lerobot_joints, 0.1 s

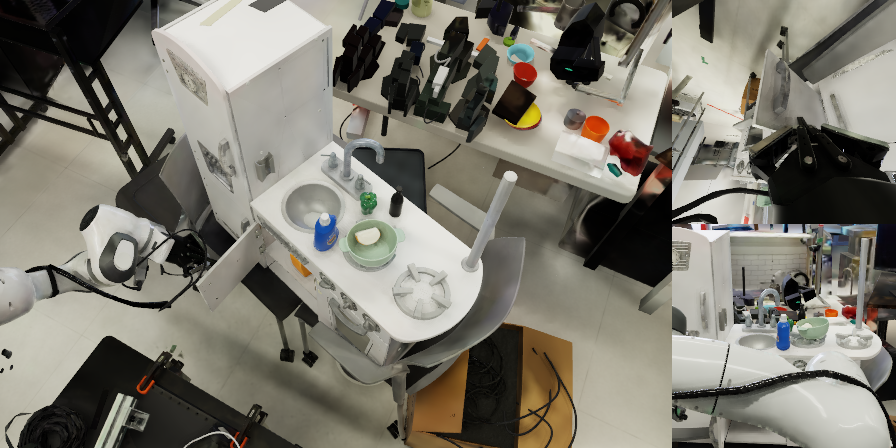R joints 83 74 -56 -106 29 148 76, 618 206 153, 38 -52 -76, 79 62 -3, 0. Camera 220 -415 1434, 45 27 -85, 51 -86 0
{"j1.pos": 83.0, "j2.pos": 74.2, "j3.pos": -56.1, "j4.pos": -105.5, "j5.pos": 29.1, "j6.pos": 147.9, "j7.pos": 75.7, "grip.pos": 0}

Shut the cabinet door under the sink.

{"j1.pos": 82.7, "j2.pos": 71.9, "j3.pos": -55.4, "j4.pos": -113.1, "j5.pos": 30.6, "j6.pos": 157.9, "j7.pos": 70.6, "grip.pos": 0}
